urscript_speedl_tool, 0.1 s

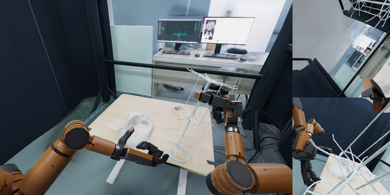R 235 302 532, -90 -2 44, -40 -35 -85, 62, tips -106 -56 163, -125 -145 138, -85 -150 153, -38 -89 39, -19 -109 35. L -15 495 499, 18 -26 95, 98 13 -15, 151, tips -93 46 167, -183 208 115, -166 235 99, -37 91 42, -18 109 36. Base. Camera 649, 0 50 87, 100 0 0

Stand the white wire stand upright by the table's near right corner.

speedl(in_tool([0.000, 0.000, 0.000, 0.00, 0.00, 0.00]), a=5) # right
rq_move(155) # right
set_thumb([0.014, -0.008, -0.005]) # right
set_index([0.000, 0.000, 0.000]) # right
set_middle([0.000, 0.000, 0.000]) # right
set_ring([0.000, 0.000, 0.000]) # right
set_little([0.000, 0.000, 0.000]) # right
speedl(in_tool([-0.030, 0.029, -0.002, 0.00, 0.00, 0.00]), a=5) # left
rq_move(0) # left
set_thumb([0.000, 0.000, 0.000]) # left
set_index([0.000, 0.000, 0.000]) # left
set_middle([0.005, -0.001, 0.015]) # left
set_ring([0.000, 0.000, 0.000]) # left
set_little([0.000, 0.000, 0.000]) # left
set_base([0.000, 0.000, 0.00])
